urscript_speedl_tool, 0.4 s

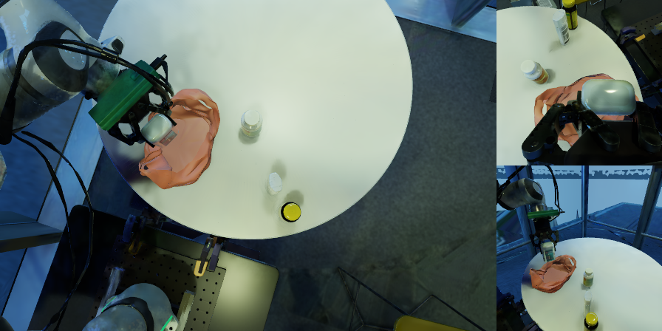R -190 728 178, 44 82 -37, -69 4 -72, 62. Camera 921, 0 99 14, 100 0 0

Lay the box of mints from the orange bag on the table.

speedl(in_tool([0.001, 0.000, 0.002, -0.02, 0.00, 0.00]), a=5)
rq_move(128)
